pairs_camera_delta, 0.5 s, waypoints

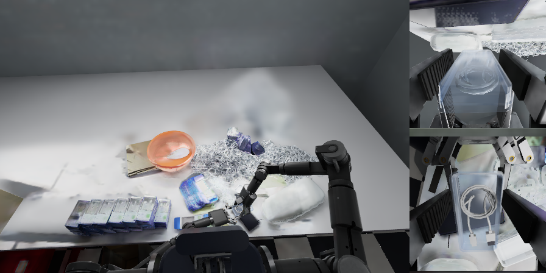R 196 423 1212, -21 72 66, -37 -68 63, 62. L 210 439 1239, 90 -13 43, -39 -68 62, 58. Camera 1280, -1 -67 -74

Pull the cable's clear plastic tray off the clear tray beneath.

R: position x=+0 y=-1 z=-1 rotation rx=+3.1 ry=-0.5 rz=+1.5 grip=-11 | L: position x=+1 y=+0 z=-1 rotation rx=+0.0 ry=+0.1 rz=+0.0 grip=-11
